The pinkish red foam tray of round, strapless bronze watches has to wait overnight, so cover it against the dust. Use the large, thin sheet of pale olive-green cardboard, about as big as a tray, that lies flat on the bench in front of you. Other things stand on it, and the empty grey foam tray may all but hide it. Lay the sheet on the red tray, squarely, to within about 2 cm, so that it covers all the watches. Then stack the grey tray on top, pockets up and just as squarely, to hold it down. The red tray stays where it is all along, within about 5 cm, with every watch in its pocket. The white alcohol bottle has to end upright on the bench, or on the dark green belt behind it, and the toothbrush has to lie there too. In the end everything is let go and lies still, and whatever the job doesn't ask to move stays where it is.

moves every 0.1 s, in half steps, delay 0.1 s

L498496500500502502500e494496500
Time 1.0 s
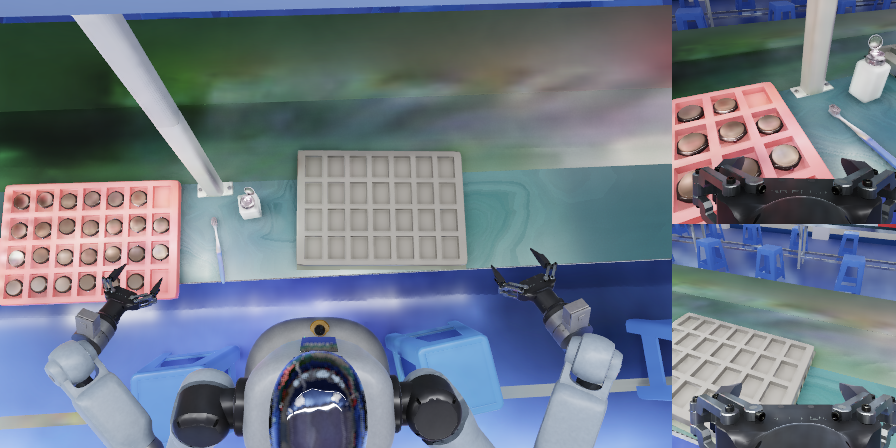C578 R614791292469556577593499538103e608765152 L385834289529559575594498465103e419806162

L494484504498506506500e474484497
L490468507497510514500e448468493
L491454512495516520500e428450492
L501444518493522524500e410432497
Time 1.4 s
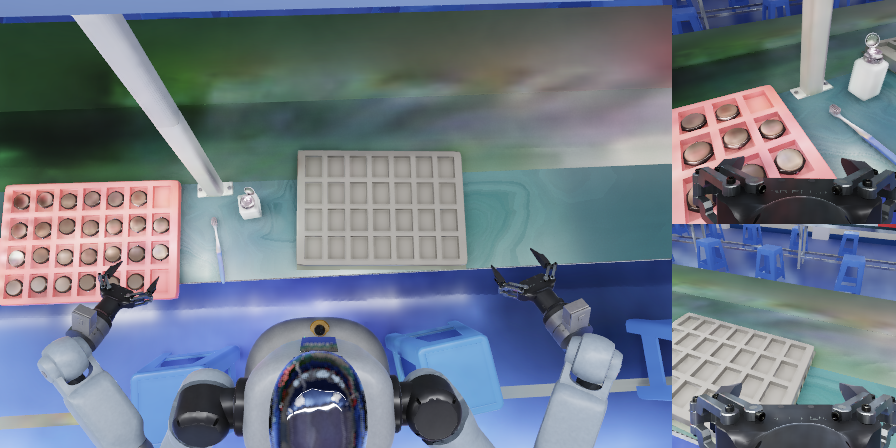C578 R614791292469556577593499538103e608765152 L383828290530563572591505458103e409799161

L513438527493528526500e396416507
L532440530491534528500e391404518
L554446535489538527500e388394534
L580454536489544525500e393388552
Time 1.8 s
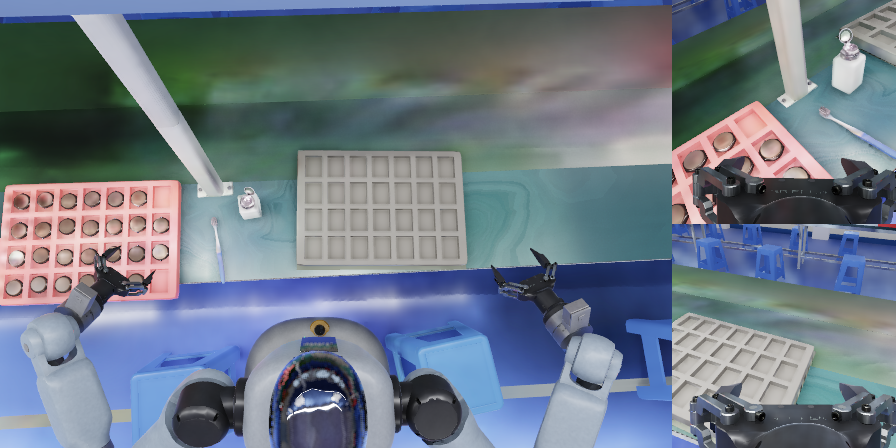C578 R614791292469556577593499538103e608765152 L388816296532572562579517441103e390783164

L602470531487548523500e400386571
L621484522485548519500e413390590
L636498509483548515500e427400602
L641510493483550513500e442412611
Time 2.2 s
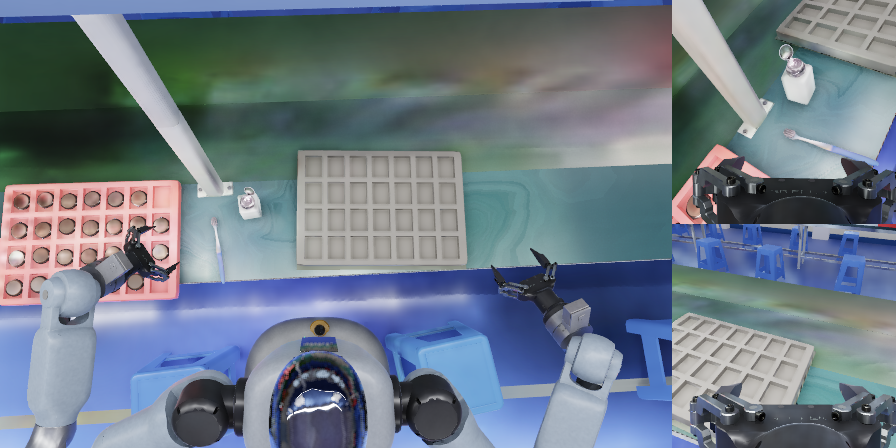C578 R614791292469556577593499538103e608765152 L410810303538582542551520416103e371761180

L637518479483548509500e458426614
L628524469484542505500e472440611
L614524462484536503500e483456601
L594522461486530503500e492470586
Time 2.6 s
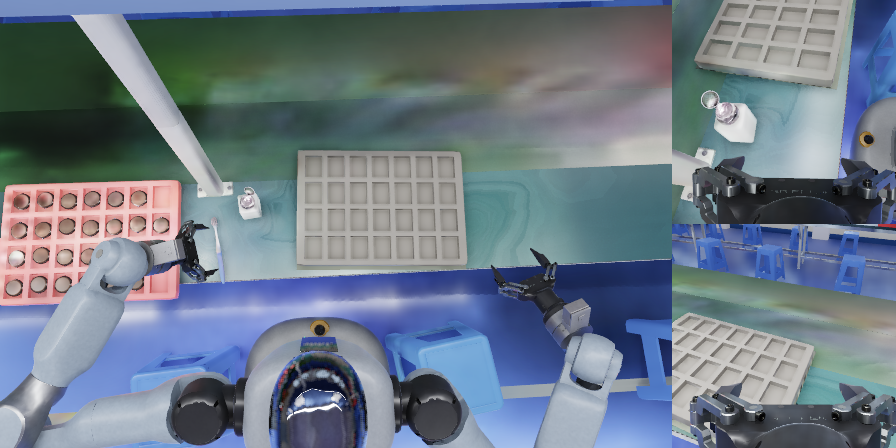C578 R614791292469556577593499538103e608765152 L441814298543589516517509402103e362746204

L568516467490522501500e497482562
L539510478494514500500e500490534
L515504491e499496512
L504500498
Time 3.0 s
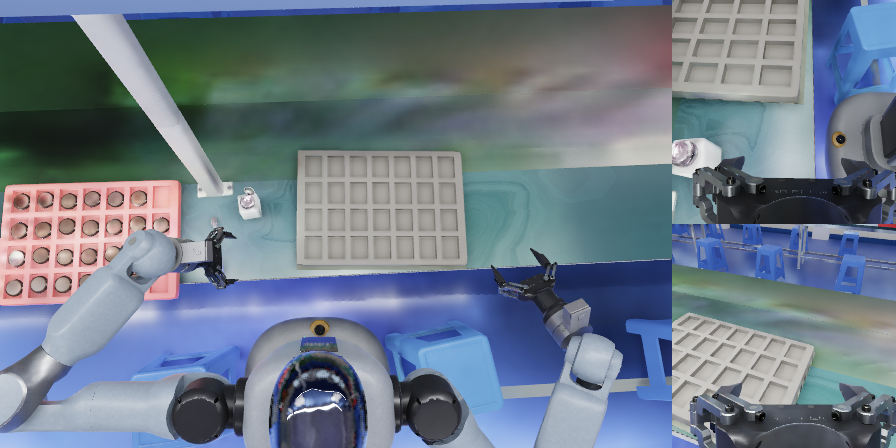C578 R614791292469556577593499538103e608765152 L450817293544590507507505400103e361742215

hold
hold
hold
L504500502e500498506
L511502513e501494522
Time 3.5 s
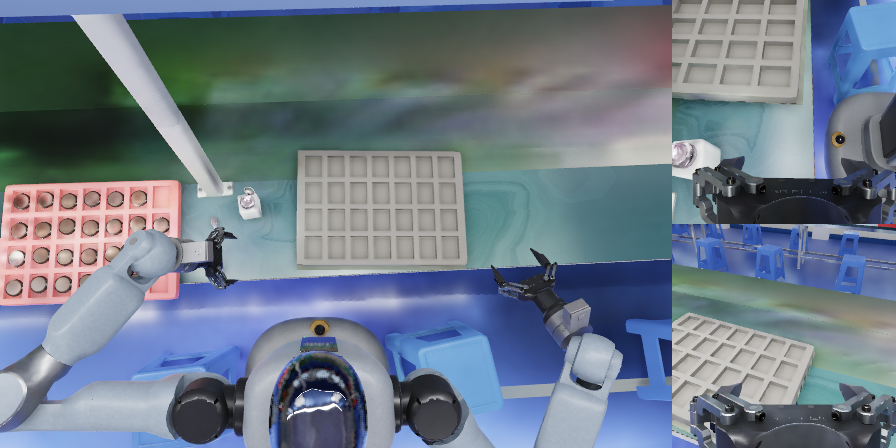C578 R614791292469556577593499538103e608765152 L450817293544589507507505400103e361742216

L519504527498502500500e502490546
L526508541496502500500e506484570
L535514554494502498500e513480589
L545518562494502500500e523478603
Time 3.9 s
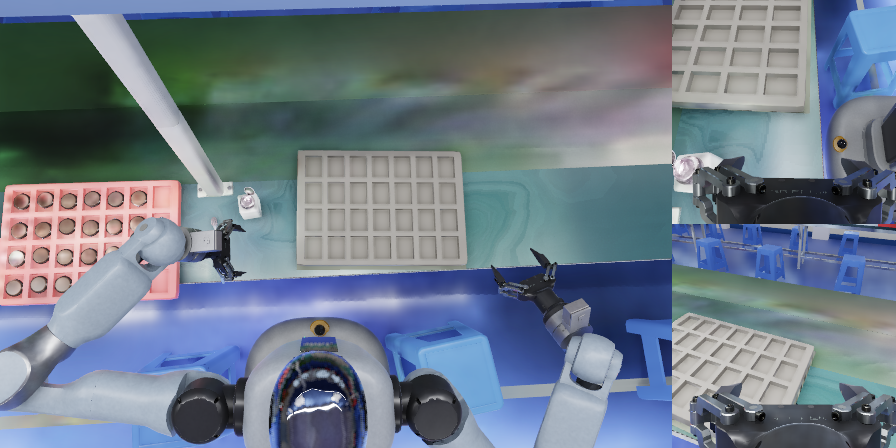C578 R614791292469556577593499538103e608765152 L457818301545589504504502400103e364739230

L556522571494500500500e534478616
L570526574494500502500e547478627
L580532576494500504500e563480631
L594536577496502502500e579484632
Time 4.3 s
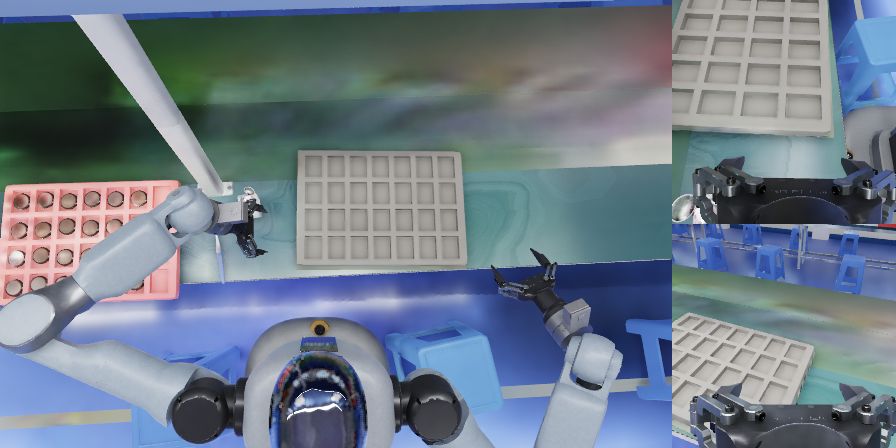C578 R614791292469556577593499538103e608765152 L473823315545589499503498400103e374734256

L602540575496500504500e593488627
L612540570e606492622
L623540563500500504500e618494610
L625542553500502506500e625500597
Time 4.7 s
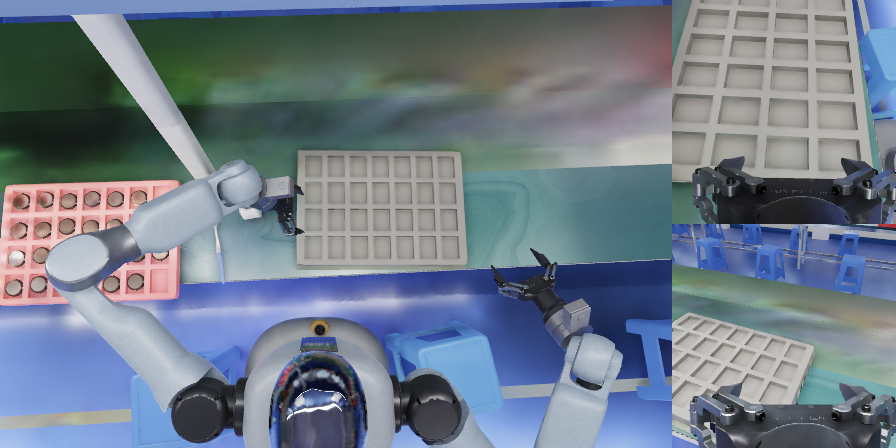C578 R614791292469556577593499538103e608765152 L495830327544590497502496400103e391732278

L630540543e630504583
L626538535502498504500e627506565
L619534524504500504500e620508550
L611530514504500504500e610508538
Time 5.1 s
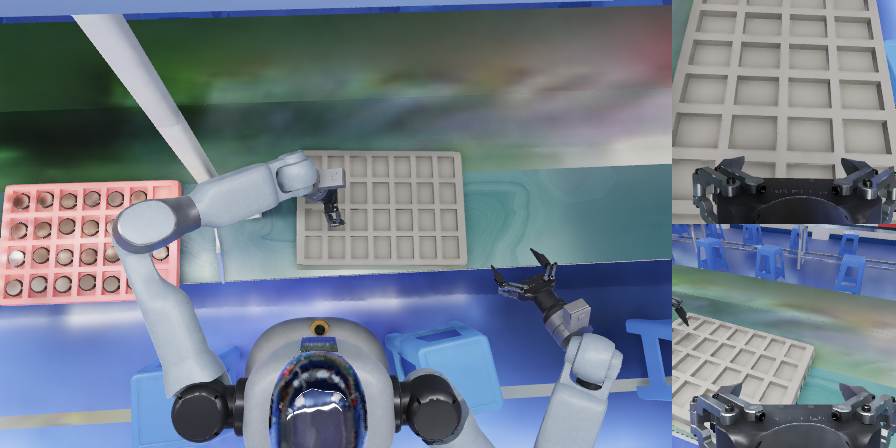C578 R614791292469556577593499538103e608765152 L526838334541591497501497400103e420732295

L598524509504500502500e597508525
L580518504e577508516
L556514503504500500500e556506509
L532508502e532504504
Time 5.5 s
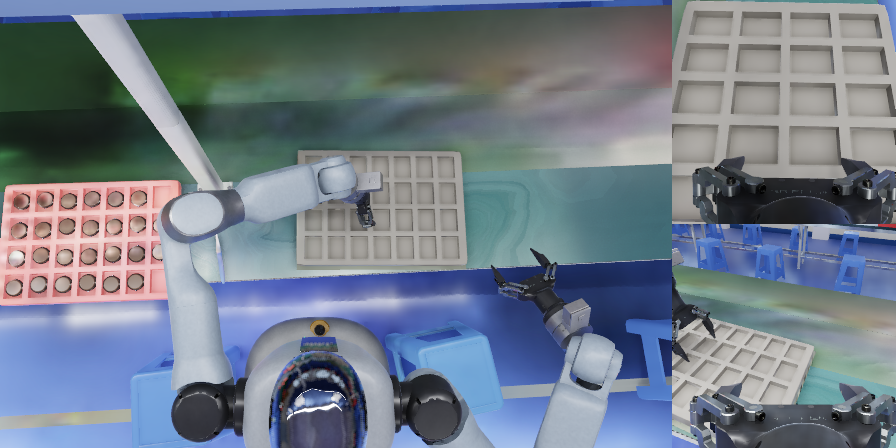C578 R614791292469556577593499538103e608765152 L542841335540592499500499400103e436734300

L510504501e512504503
hold
hold
hold
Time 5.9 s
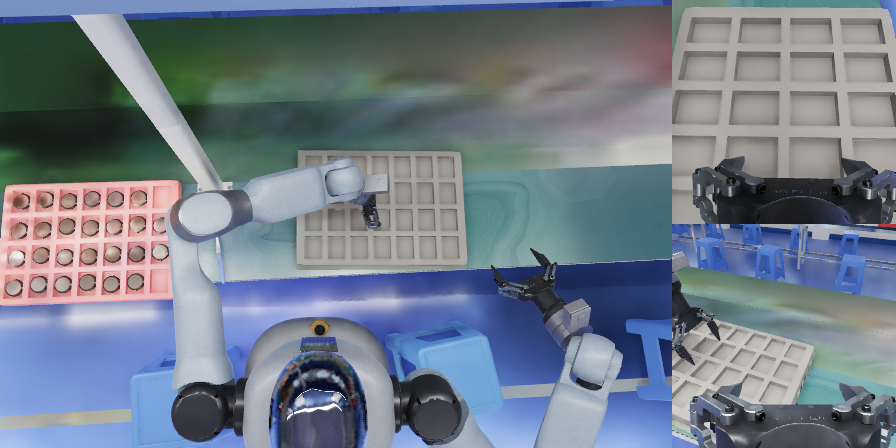C578 R614791292469556577593499538103e608765152 L545842335540592500500500400103e440734300

hold
L502508506500498504460
L503514510500498508460
L506518508499500510460
L504520508500500508466e544486500
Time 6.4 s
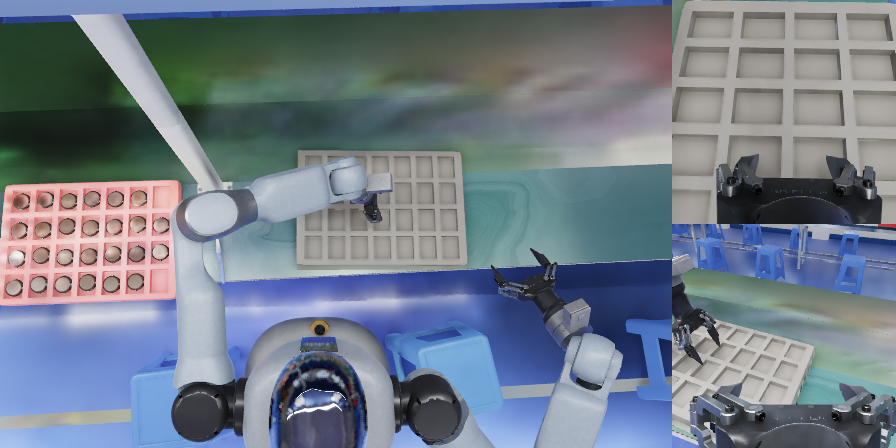C578 R614791292469556577593499538103e608765152 L545844336537593500501499400069e443734301

L502522508500500506478e536486500
L497522510502500506488
L498524506
L500526500
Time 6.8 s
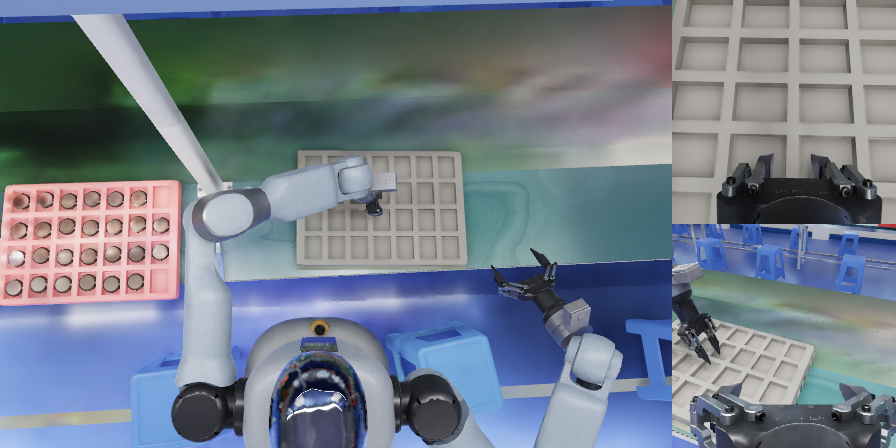C578 R614791292469556577593499538103e608765152 L546849337533595500501499400041e449734301

L500516500500500500460
L502506498500500500460
L502500500500500500472
L500500498500500500487
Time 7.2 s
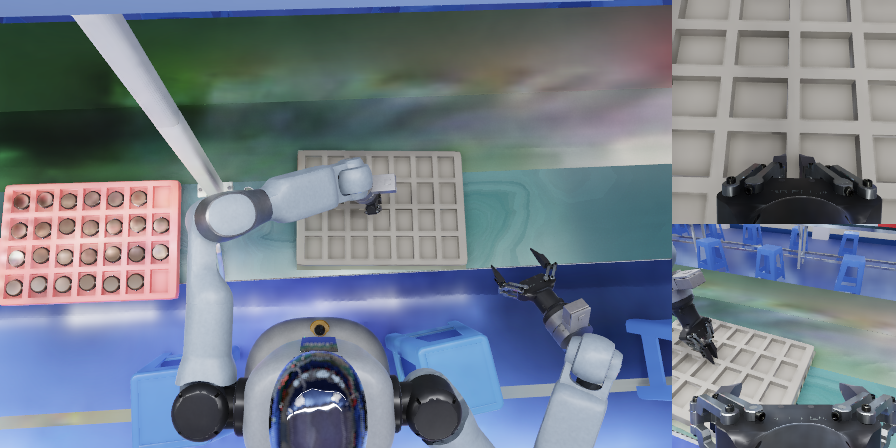C578 R614791292469556577593499538103e608765152 L546851337533595500502499400014e450735301

L500500498500500500487
L500500498500500500487
L500476500
L500452500
L498428498
L492422492e485432489
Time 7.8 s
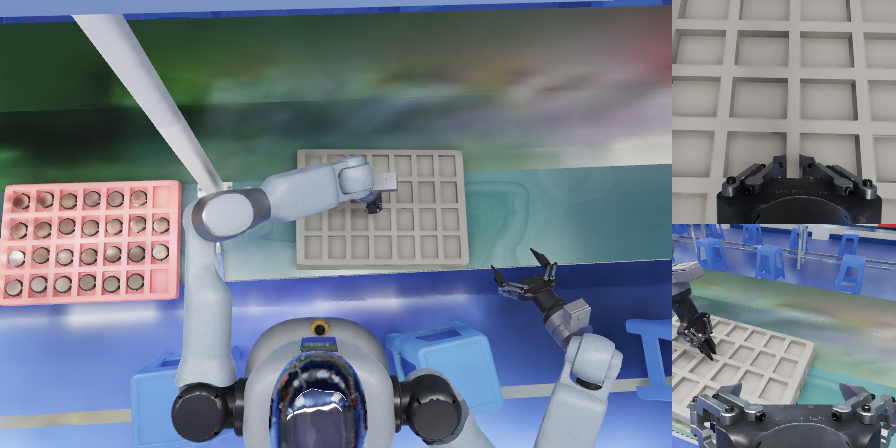C578 R614791292469556577593499538103e608765152 L545843337532595500502499400014e447729300

L481418475500496498490e473420483
L470418464502494500490
L460420454500492500490
L467418444500494498490e458412464
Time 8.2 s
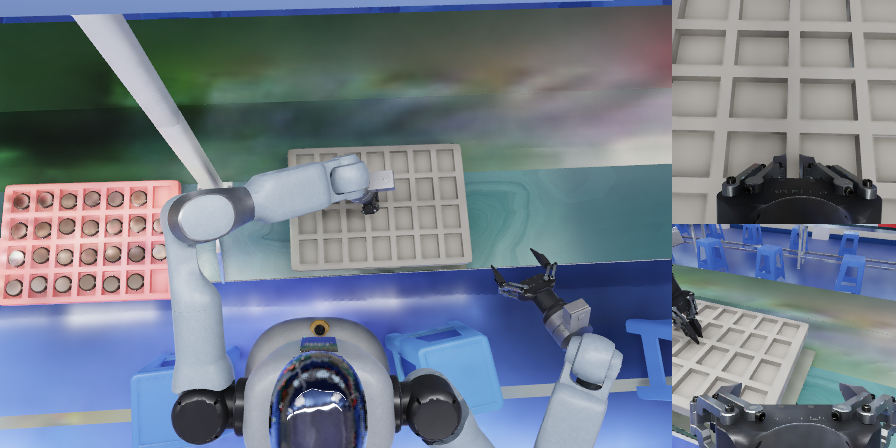C578 R614791292469556577593499538103e608765152 L540829332533595501507499400014e441716297

L465418446500494500490e470400454
L463420450502494502490
L464432460502494502490
L472442464500496500490e485428451
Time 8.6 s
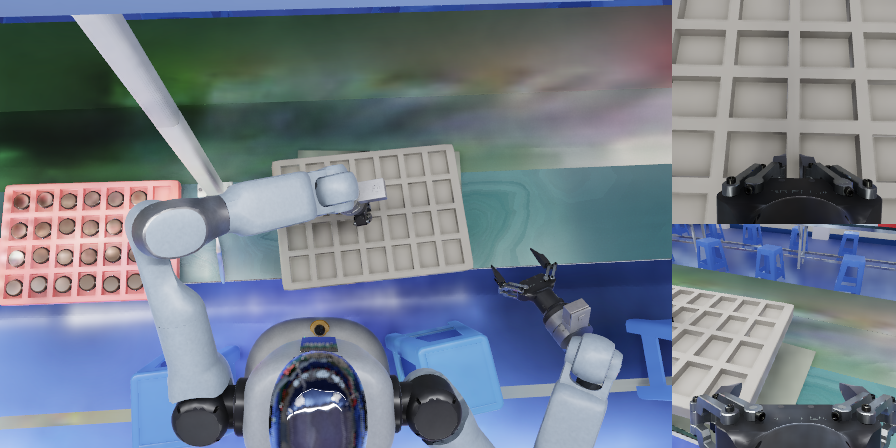C578 R614791292469556577593499538103e608765152 L533811321533595503513499401014e434699288

L485470481e498454468
L494490498
hold
hold
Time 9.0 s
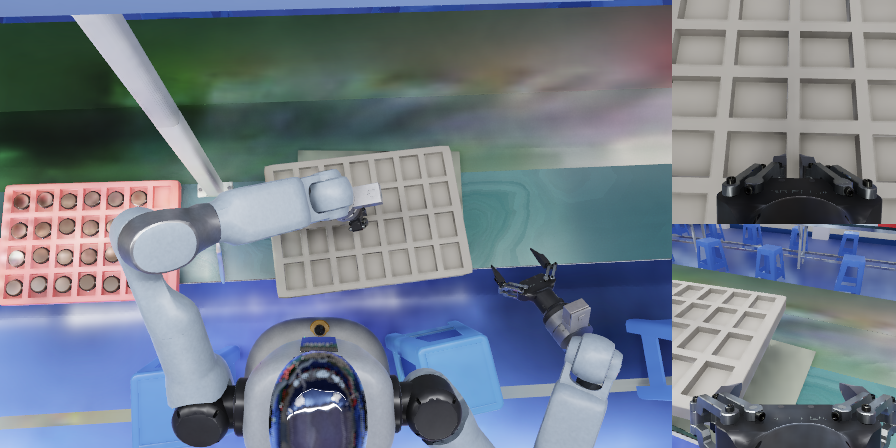C578 R614791292469556577593499538103e608765152 L531807318532595503514499401014e432692283

hold
L477498483500496498490
L452496463500494498490
L438498455500494500490e468452452
L440498453e481442445
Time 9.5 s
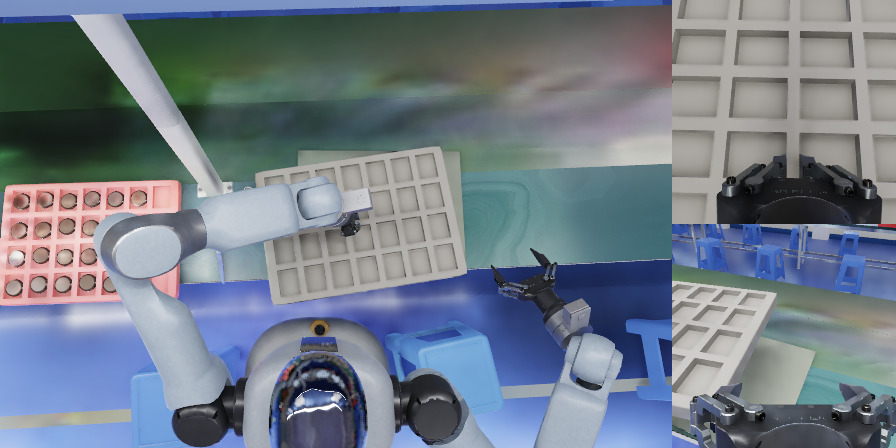C578 R614791292469556577593499538103e608765152 L525807314534594505517499401014e426690280

L434498460502496502490
L457500472
L457500476e494466460
L443498477500498500490e491456447
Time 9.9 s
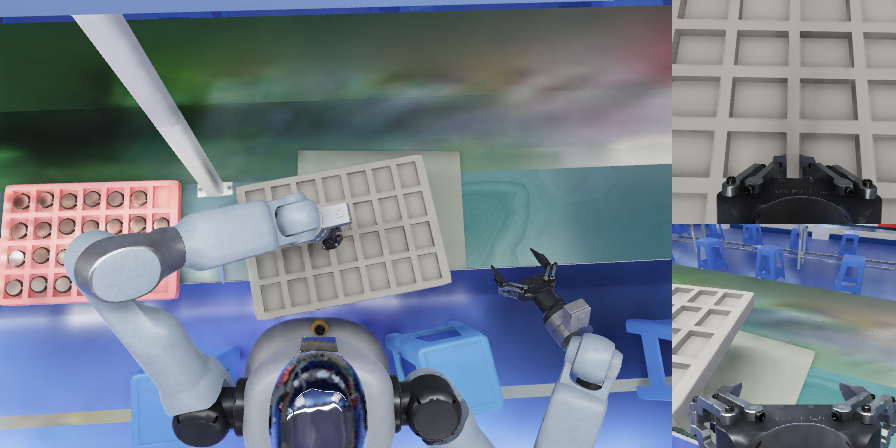C578 R614791292469556577593499538103e608765152 L513806307534594506519499402014e420682270

L427498476
L453500482
L455500484e490476461
L441498483e487472449
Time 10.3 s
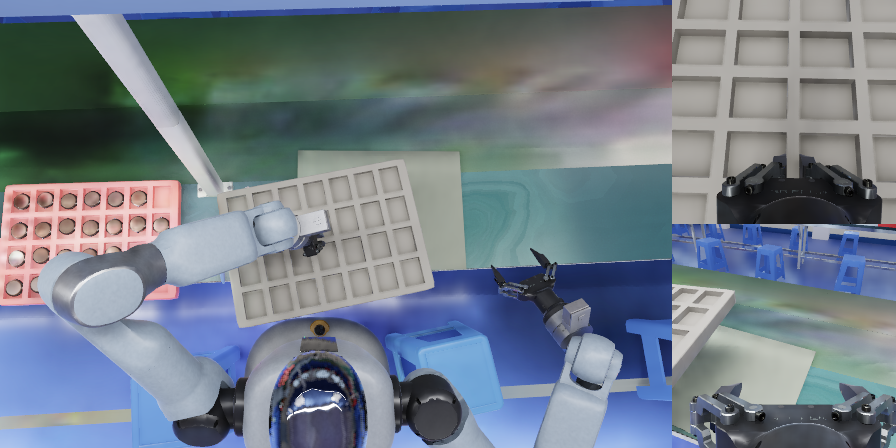C578 R614791292469556577593499538103e608765152 L502806303534594506520499402014e416677262

L425500484
L453500488
L455498486e484488465
L441498485e478486453
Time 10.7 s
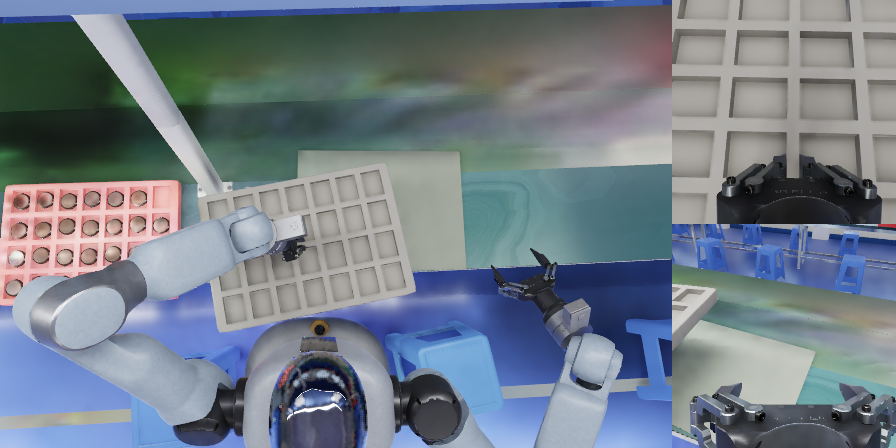C578 R614791292469556577593499538103e608765152 L491806301533594506520500402014e411674254

L429498484
L455498488
L454498490500502500490
L441498487500504500490
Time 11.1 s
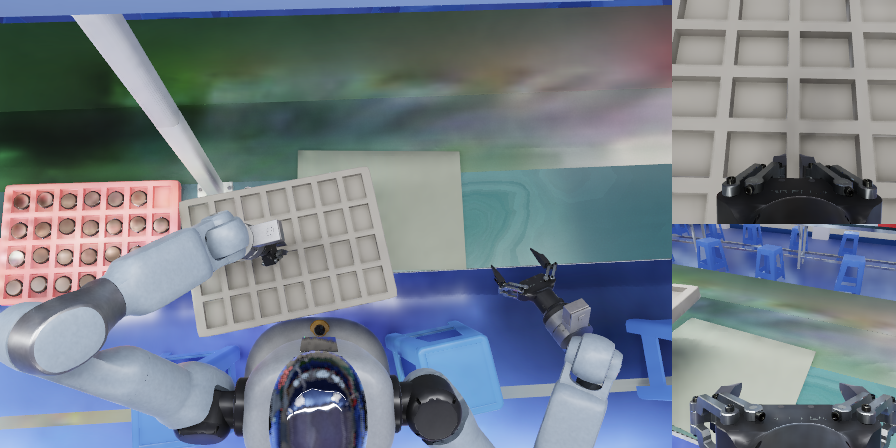C578 R614791292469556577593499538103e608765152 L479805298533594506520500402014e405673246

L431498486500502498490
L456498490
L456498490498502500490e482502469
L441498487e478504459
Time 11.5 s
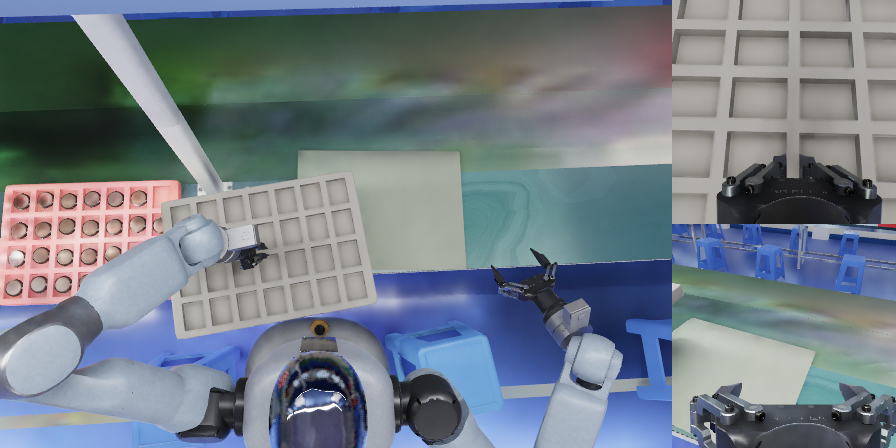C578 R614791292469556577593499538103e608765152 L467805295533594505517499402014e398675237

L428498492500502500490
L454498496
L454496498502502500490
L438496493502504500490
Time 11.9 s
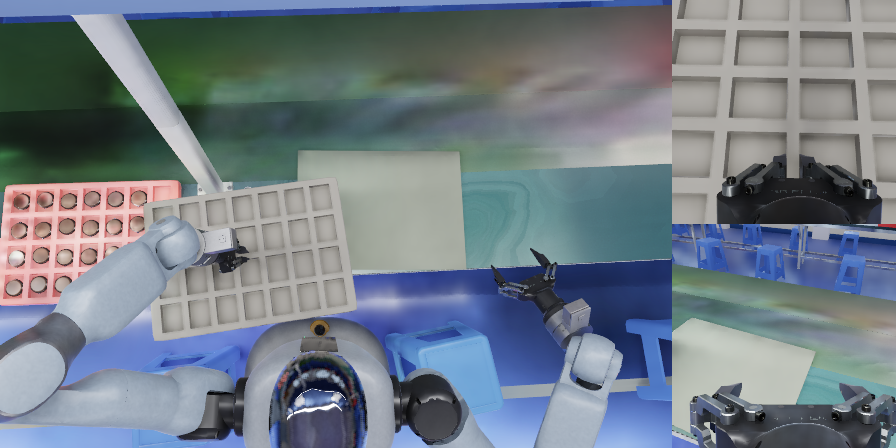C578 R614791292469556577593499538103e608765152 L456805293533594504515499401014e394676230

L428496494500502500490
L452496497
L452496501500502500490
L438496497500506500490
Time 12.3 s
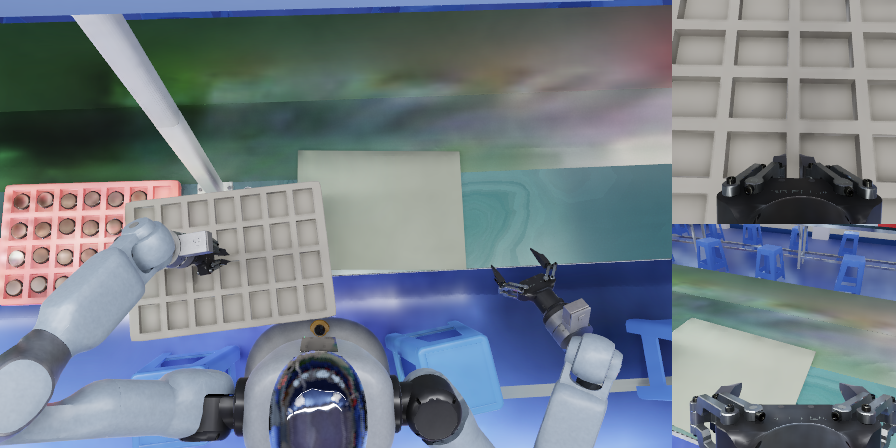C578 R614791292469556577593499538103e608765152 L443805291533594503511499401014e391677222

L426494498
L452494501502500500490
L452494501502502500490
L438494497500506502490
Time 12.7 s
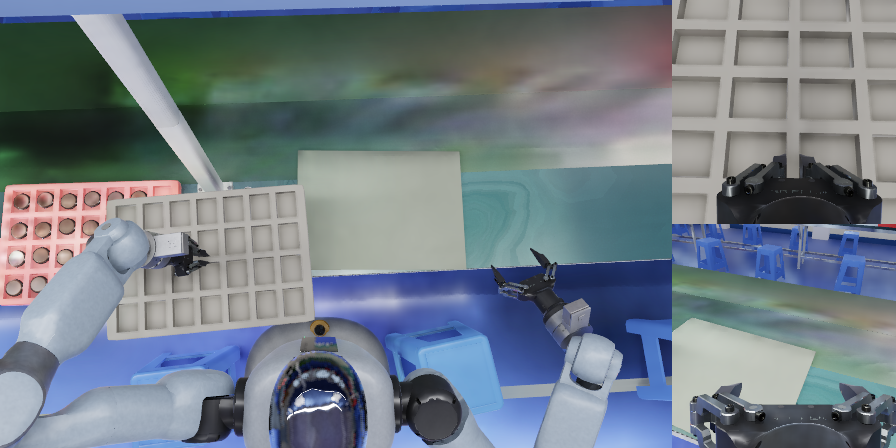C578 R614791292469556577593499538103e608765152 L432804291533594502509499400014e389678217

L426494502
L450494503
L450494501500502502490
L436492499
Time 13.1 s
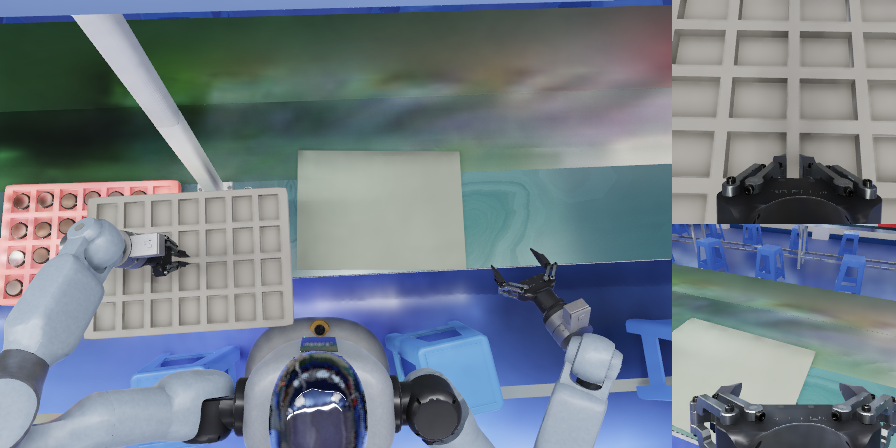C578 R614791292469556577593499538103e608765152 L420803290532595501505499400014e388679214

L424490502502500502490
L450492503
L450492503500500502490
L436490499
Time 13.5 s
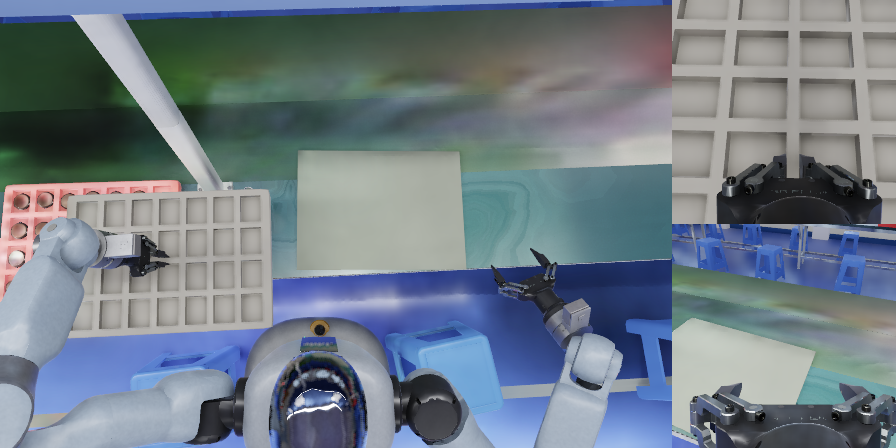C578 R614791292469556577593499538103e608765152 L408801289531595500504499400014e387680212

L424488502502500504490
L450490503
L450488503500498504490
L436488499
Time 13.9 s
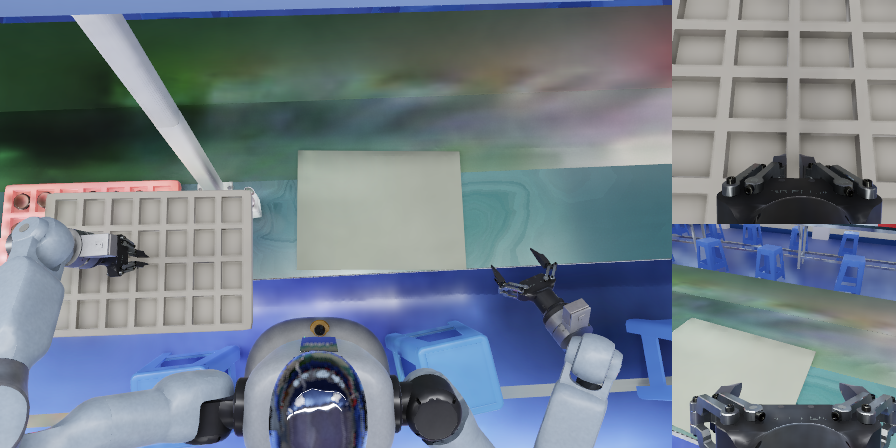C578 R614791292469556577593499538103e608765152 L397799289529596501504500400014e387681211

L424486502500500504490
L448490501
L448490503502498504490
L436488499e502498508
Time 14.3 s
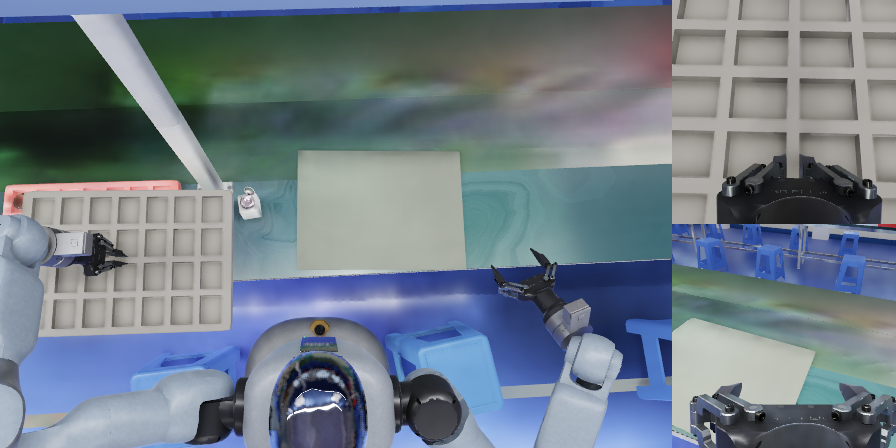C578 R614791292469556577593499538103e608765152 L384796289527596500503499400014e386681211

L424484500500498504490e503496514
L446488501
L448488501500498506490
L436486499
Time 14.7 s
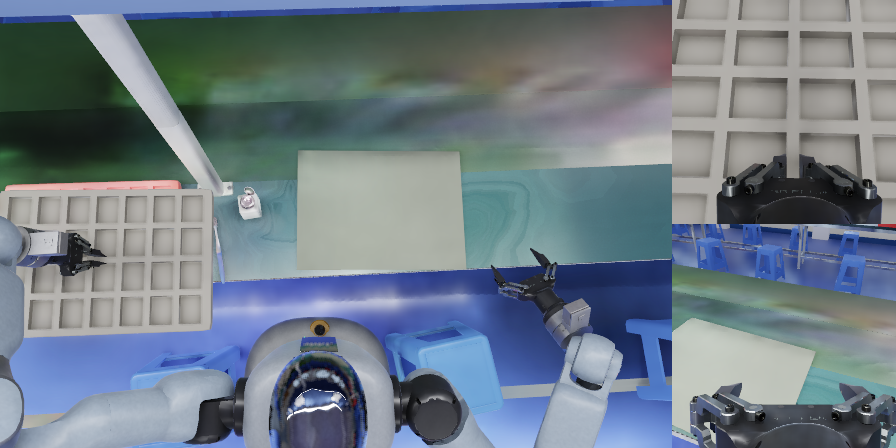C578 R614791292469556577593499538103e608765152 L373794289525597500504499400014e385682213

L424486498500498504490
L446490501
L448490501500500504490
L436488501500500504490
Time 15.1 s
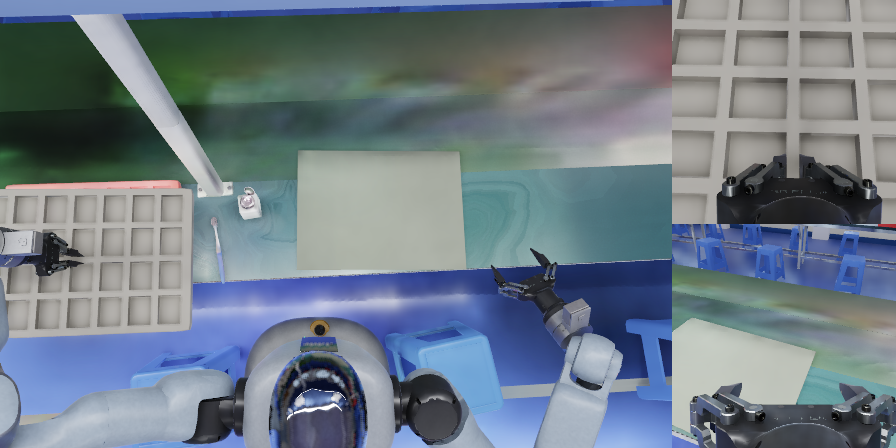C578 R614791292469556577593499538103e608765152 L362792289523597500504499400014e384684214

L424484500502498506490
L448488501e497504512
L448488499e495506516
L438486499500500504490
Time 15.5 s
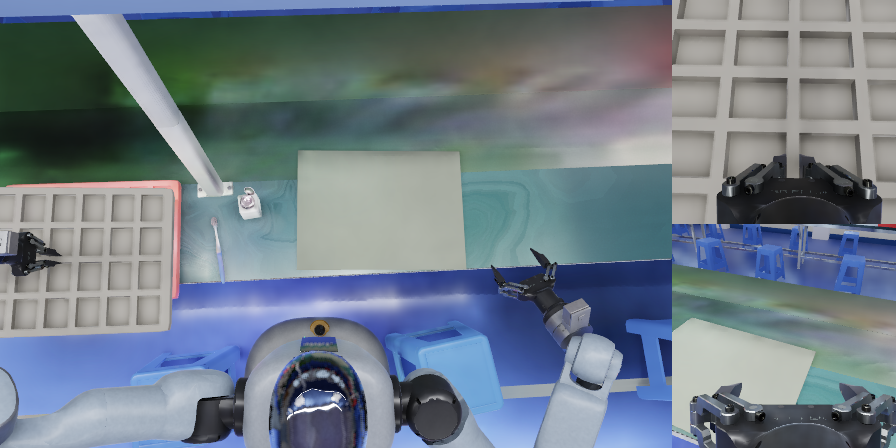C578 R614791292469556577593499538103e608765152 L349789288521598500503500400014e381686216

L432486502500498506490
L446488501
L458490502
L464492502500500504490
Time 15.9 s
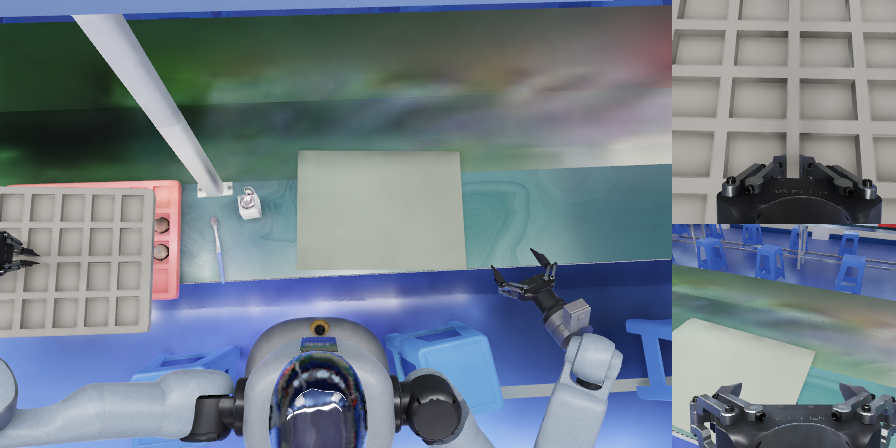C578 R614791292469556577593499538103e608765152 L339787288519598500504499400014e379689219

L470492502
L478494499
L482496499
L484496501
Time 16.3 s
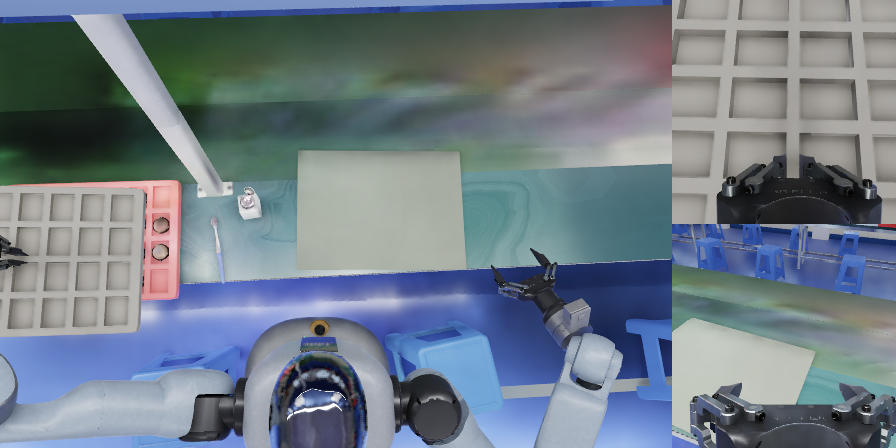C578 R614791292469556577593499538103e608765152 L334786288518598500504499400014e378691221

L486498501
L488498501
L490498499500498502490
L488496499
